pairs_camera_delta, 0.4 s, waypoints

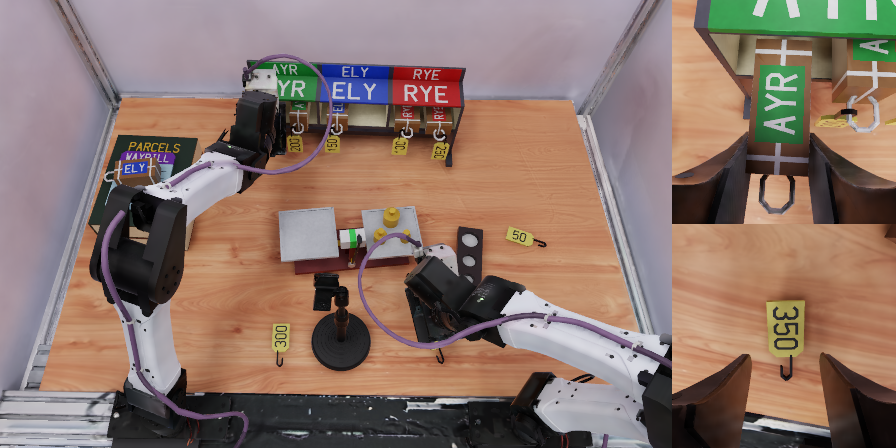R 180 186 944, -9 12 99, 97 -22 11, 52. L -140 -182 1067, 1 -50 87, 100 2 0, 37. Camera 965, 0 -50 -86

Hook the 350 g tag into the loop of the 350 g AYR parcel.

R: position x=+0 y=+0 z=+0 rotation rx=+0.0 ry=+0.1 rz=+0.0 grip=+1 | L: position x=+1 y=-21 z=+16 rotation rx=-0.2 ry=-0.4 rz=+0.3 grip=-13
